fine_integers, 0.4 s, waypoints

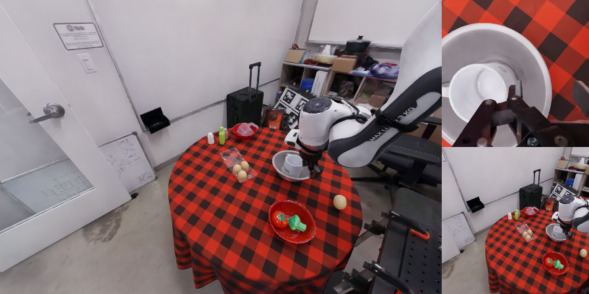R 469 -131 119, -7 -30 -95, -78 62 -14, 60. Camera 361 442 642, 59 -51 -63, -68 -73 -5
46912,-13078,11861,12452,-26483,3592,5992

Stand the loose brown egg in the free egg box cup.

35265,-11475,10341,17828,-18526,5996,6023
